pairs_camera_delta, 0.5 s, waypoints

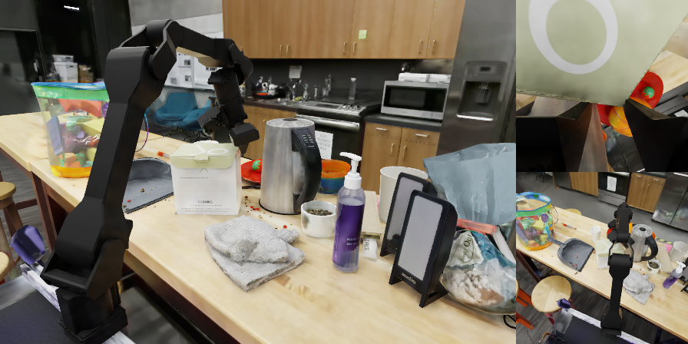R -45 -68 838, 16 77 61, -35 -53 77, 36. Camera 362, -1 -95 -33

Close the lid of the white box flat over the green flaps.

position x=-7 y=+4 z=-6 rotation rx=+0.0 ry=-0.5 rz=+0.4 grip=+1
